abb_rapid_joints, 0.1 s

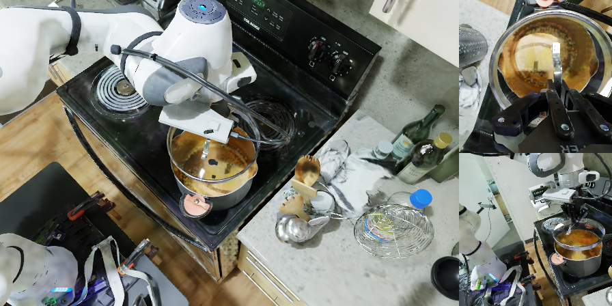R joints -11 -3 -2 -130 -2 126 -33, 491 -119 239, -2 -2 -100, -34 94 -1, 13. Camera 208 -416 936, 34 29 -89, 66 -75 1
MoveAbsJ [-11.5,-3.3,-1.6,-130.1,-1.9,126.0,-32.9], vmax, fine, tool0;
g_MoveTo 13.5;

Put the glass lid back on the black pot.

MoveAbsJ [-11.8,-7.9,-2.3,-133.8,-0.8,126.3,-36.0], vmax, fine, tool0;
g_MoveTo 0.3;
